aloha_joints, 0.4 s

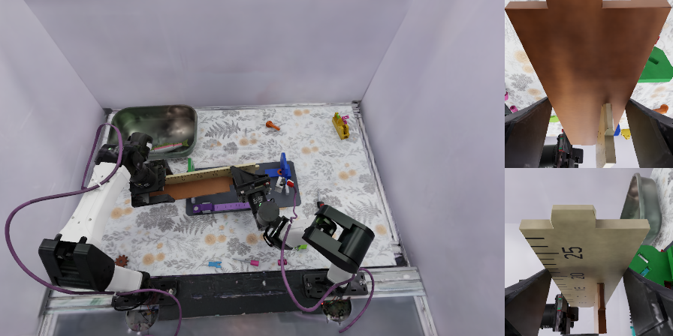R joints 52 101 31 75 35 87, 325 2 188, 95 29 7, 7 2 -100, 80. L joints -9 89 83 -78 3 -106, 289 215 179, 9 -7 -99, 99 12 8, 80. Camera -81 -27 966, 48 -3 -88, -4 -100 1
[-0.161, 1.551, 1.449, -1.367, 0.055, -1.848, 0.85, 0.908, 1.763, 0.533, 1.317, 0.618, 1.526, 0.85]

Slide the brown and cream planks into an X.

[-0.188, 1.557, 1.453, -1.338, 0.091, -1.879, 0.41, 0.933, 1.789, 0.569, 1.316, 0.620, 1.517, 0.42]
